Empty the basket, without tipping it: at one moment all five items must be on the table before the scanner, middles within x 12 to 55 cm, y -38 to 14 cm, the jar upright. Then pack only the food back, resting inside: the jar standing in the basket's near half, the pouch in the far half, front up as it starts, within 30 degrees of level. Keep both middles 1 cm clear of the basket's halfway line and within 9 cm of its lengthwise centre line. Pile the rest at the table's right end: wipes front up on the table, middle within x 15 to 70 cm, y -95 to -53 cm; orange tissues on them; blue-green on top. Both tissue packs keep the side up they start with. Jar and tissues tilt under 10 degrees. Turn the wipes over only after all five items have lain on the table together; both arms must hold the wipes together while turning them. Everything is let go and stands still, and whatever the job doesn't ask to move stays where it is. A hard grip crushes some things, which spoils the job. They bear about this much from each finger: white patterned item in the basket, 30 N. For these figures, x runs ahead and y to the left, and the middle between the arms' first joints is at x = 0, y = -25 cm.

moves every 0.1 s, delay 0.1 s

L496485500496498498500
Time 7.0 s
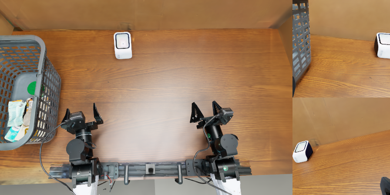C571 R562679308481506598593532516099 L438682303477510597597496524098

L492469500492496496500
L486439502489493494500
L482414503491490493500
L478408507491488492500
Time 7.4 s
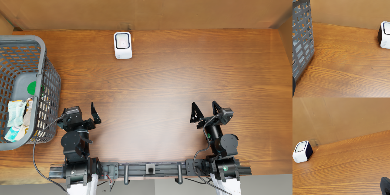C571 R562679308481506598593532516099 L435672303474530592596497529098

L474410508490486492500
L469421509490485492500
L466430510492485493500
L458446509492485493500
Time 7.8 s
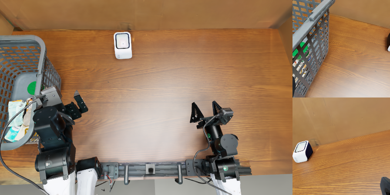C571 R562679308481506598593532516099 L426650305465551578590496543098

L452456510491486492500
L442466510489487491500
L435470511488488491500
L431475510488489492500
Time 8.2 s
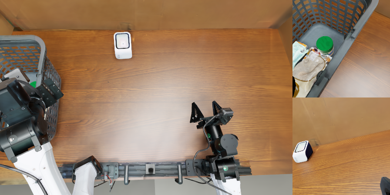C571 R562679308481506598593532516099 L403643307458573553576497565098

L430479509488490493500
L435480506491492495500
L439484505493493497500
L462487504497497500500
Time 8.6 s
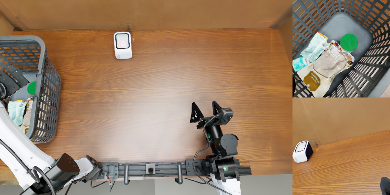C571 R562679308481506598593532516099 L384641308461584536568500574098

L481487504
L495487501502502503500
L497486500503501503500
L497490501503501502500
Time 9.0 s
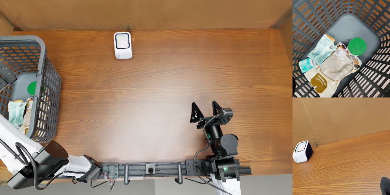C571 R562679308481506598593532516099 L380640308461585535567501574098

L496490501503501502500
L497492501502501502500
L498496501
hold
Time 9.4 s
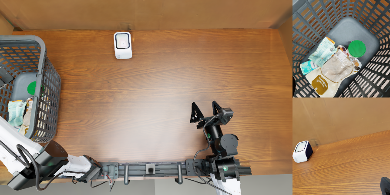C571 R562679308481506598593532516099 L379638308459584537568501573098

hold
hold
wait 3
L495509505498505499500
L491519509495511498500
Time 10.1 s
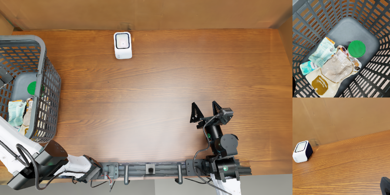C571 R562679308481506598593532516099 L378639309461584537569501572098

L487534514491519496500
L486542517488525495500
L488546519487529495500
L490546519488532495500
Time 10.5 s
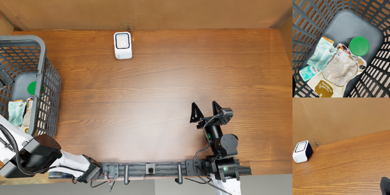C571 R562679308481506598593532516099 L373652313473590533582503558098

L497548518489532496495
L502549517490532497495
L508542516490529496495
L513541514489526494500
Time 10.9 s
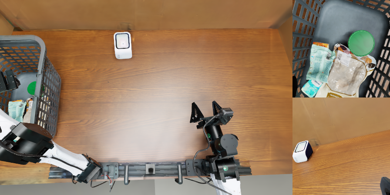C571 R562679308481506598593532516099 L370668318488595527596504529093

L516539517488523493500
L518531523490522494500
L516533523493517496495
L513539520495512498495
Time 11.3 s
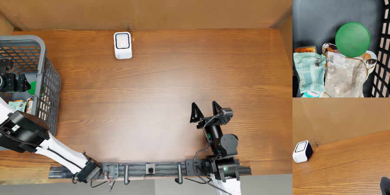C571 R562679308481506598593532516099 L373680324498598520600500509089

L510530511496507499500
L512521501495504497500
L509512498496502498500
L507510499496502498500
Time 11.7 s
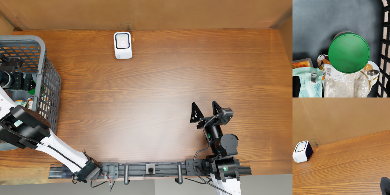C571 R562679308481506598593532516099 L374684326499598519600500506088

L507509498496502498500
L507508499497502498500
L507507499497501498500
L506507498497501498500
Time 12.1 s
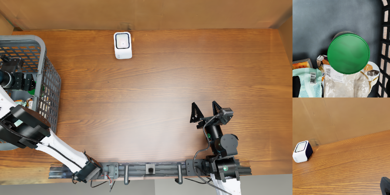C571 R562679308481506598593532516099 L375685326501598517600499504088

L503505498
L501503499
hold
hold
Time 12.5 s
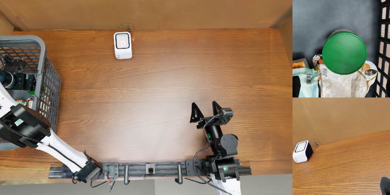C571 R562679308481506598593532516099 L376686326502599516600498504088

hold
hold
L501508502499501500500
L503517503
L503525504498502500500
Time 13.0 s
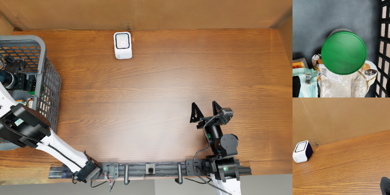C571 R562679308481506598593532516099 L376689326502599515600498504088

L503526504
L501524505
L501525504
L501523503
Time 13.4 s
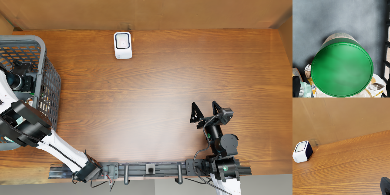C571 R562679308481506598593532516099 L377699328502599514600497502088

L501522503
L500520503
L500520503
L500513502
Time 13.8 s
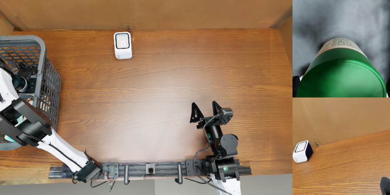C571 R562679308481506598593532516099 L377705328502599514600498501088

L500507502
L500502502500499500495
L499501502501499500495
L499501502501499500490
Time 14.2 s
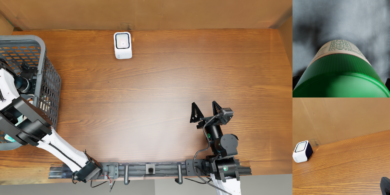C571 R562679308481506598593532516099 L378706328503599513600497501084

L499501502501499500490
L499500501500499500490
L500501501500499500490
L500500501500499500490
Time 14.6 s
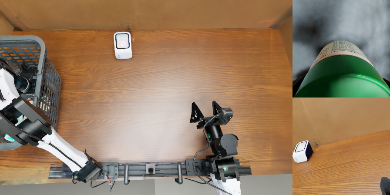C571 R562679308481506598593532516099 L377707329502599513600498501068

L500500500500499500490
L500500500500499500490
L500500500500499500495
L498486502501499500495
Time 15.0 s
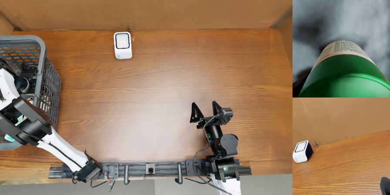C571 R562679308481506598593532516099 L377707329502599513600497502067

L497471504501500500495
L495445505504500503505
L492424504509500507500
L493410499516500512500
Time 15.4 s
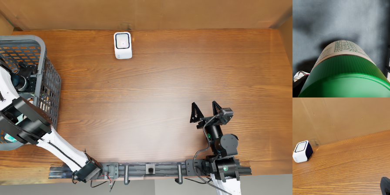C571 R562679308481506598593532516099 L378696328504599511600496502067

L497400491521500516500
L503389485524501518500
L505384480525501519500
L508390481524502517500
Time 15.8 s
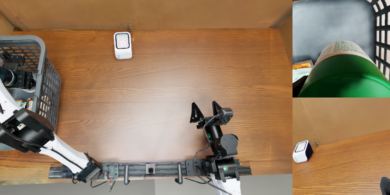C571 R562679308481506598593532516099 L378667325488594531599512504067

L510397485522503516500
L518398489523504517500
L527395487524504518500
L544405487522504516500
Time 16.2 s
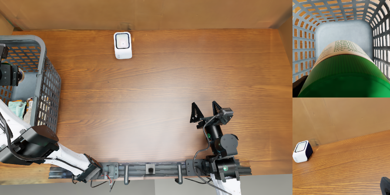C571 R562679308481506598593532516099 L381647323478587544597522506067

L555417490520504513500
L572442499513505507500
L578462503507504502500
L578482507502503498500
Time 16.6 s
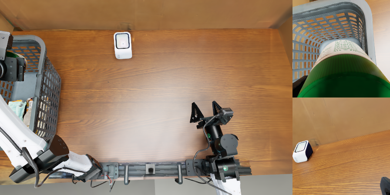C571 R562679308481506598593532516099 L407632326479581555596526497067

L573492508501501497500
L561506508498499496500
L550521507494498495500
L530539510490497494500
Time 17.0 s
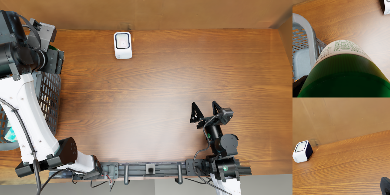C571 R562679308481506598593532516099 L429637331488586550597519489067

L516552516488497494500
L505565519487498494500
L502573520485500494500
L501573517486502494500
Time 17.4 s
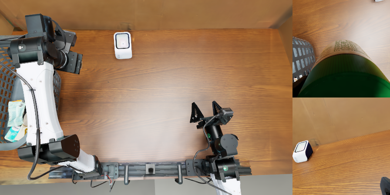C571 R562679308481506598593532516099 L433660338493594534599511488067

L501571517487503494500
L501570515489503494500
L500571514489503494500
L500568510492503494500
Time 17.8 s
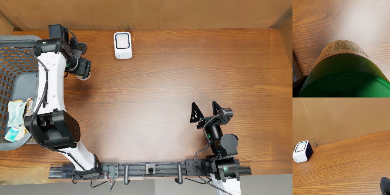C571 R562679308481506598593532516099 L433688344499598518599503486067

L500564507494504495500
L499549501497503497500
L498536500499502498500
L497522499
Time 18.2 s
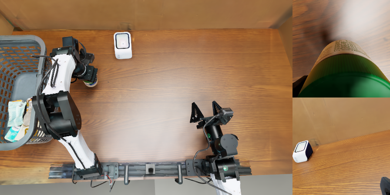C571 R562679308481506598593532516099 L434709345503599511599499485067

L497516500
L497507500
L496501500
L496500500
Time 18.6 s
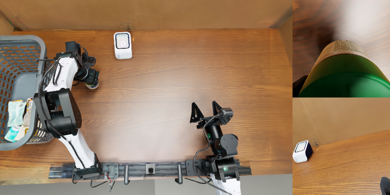C571 R562679308481506598593532516099 L434713345503599512599499485067

L496500499
L496500499
L496500499
L497500499
L497499499
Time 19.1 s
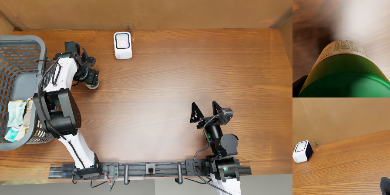C571 R562679308481506598593532516099 L434713346504599512599498484067

L498500499
L498499499
L498500499
L498500499
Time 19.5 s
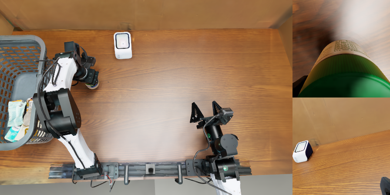C571 R562679308481506598593532516099 L434713346505599513599497483067

L498500499
L498500499
L498499499
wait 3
L500500499500500500521
L500500499500500500521
L500497501501500500512
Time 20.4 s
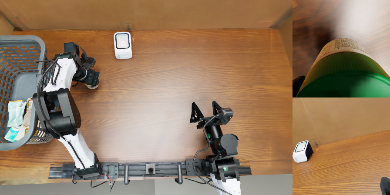C571 R562679308481506598593532516099 L433715344505599511599497484087

L502495505
L502495505
L502495504
L501478505
L499460506
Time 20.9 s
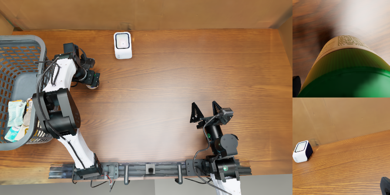C571 R562679308481506598593532516099 L433713343505600508599496484087

L497436508505501501500
L496419510508500503500
L497410502512499505500
L497407496516498507500
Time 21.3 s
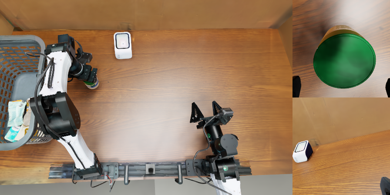C571 R562679308481506598593532516099 L433695343504599509599497484087

L497409486517496508495
L496411482516495509495
L492415477516494510495
L488418476517494510500
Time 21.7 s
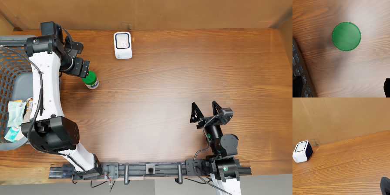C571 R562679308481506598593532516099 L431664336494596526599509487082

L480428473515493510500
L473436473515493509500
L457451473512492509500
L447461472510493509500
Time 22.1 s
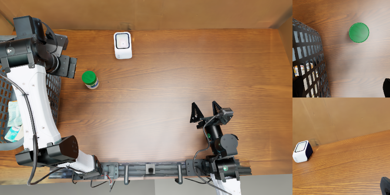C571 R562679308481506598593532516099 L421646327483591539598519498081

L437470471507494508500
L433474470505495508500
L435481471503497507500
L439489475501499505500
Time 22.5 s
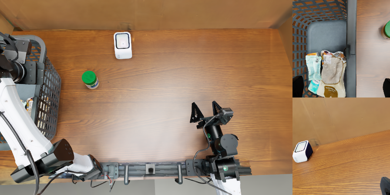C571 R562679308481506598593532516099 L399638317470587540595528511081

L446508480497501501500
L452523484493501498500
L457541485489502496500
L459554485486501495500
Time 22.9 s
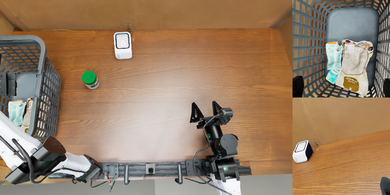C571 R562679308481506598593532516099 L379645308467589532594530514081

L462568484483500493500
L464576483481499492500
L466579483481499492500
L467579483482499493500
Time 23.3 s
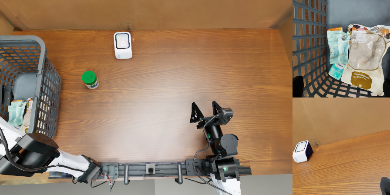C571 R562679308481506598593532516099 L367667303474595516596525511081

L474573487486499494500
L480568491490500495500
L490545494493500496500
L497525495495500497500
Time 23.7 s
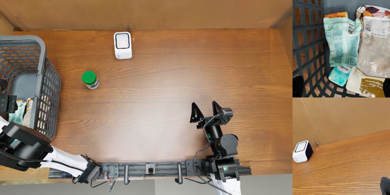C571 R562679308481506598593532516099 L360685301477597507597522509081

L500512497497500498500
L500509498
L501509498
L501509498
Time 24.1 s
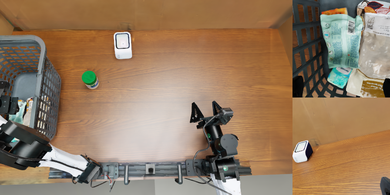C571 R562679308481506598593532516099 L360685301477597506597522509081

L500508499
L500506499
L500505499
L500502499
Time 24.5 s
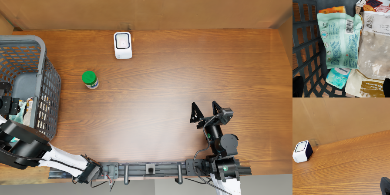C571 R562679308481506598593532516099 L360687300478597505597521509081

hold
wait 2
L495514501
L490528503
L490540502
